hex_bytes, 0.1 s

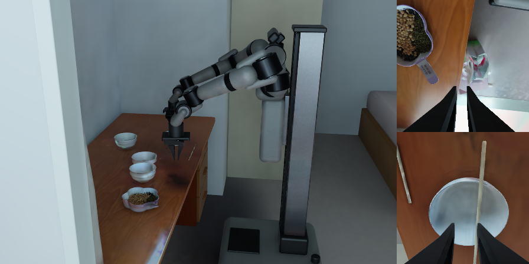R -127 733 2107, 0 100 0, -99 0 15, 24. L -82 636 1468, 0 100 0, 100 0 1, 10. Camera 845, 0 34 94, 100 0 0

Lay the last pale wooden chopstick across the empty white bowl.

88A722830800800800B63800800800800800800DF8
